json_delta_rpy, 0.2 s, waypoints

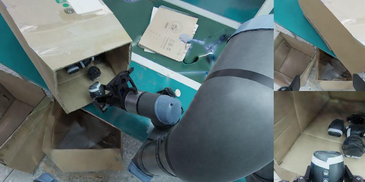R 455 87 88, 48 72 -50, 77 -62 -14, 54. L 368 361 419, 48 2 -88, 0 -100 -2, 88. Camera 97 -16 756, 47 -5 -88, -6 -100 3

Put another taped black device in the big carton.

{"right": {"position": {"x": -3.2, "y": 10.7, "z": -4.3}, "rotation": {"roll": 1.4, "pitch": 0.2, "yaw": -0.3}, "grip": 0.16}}
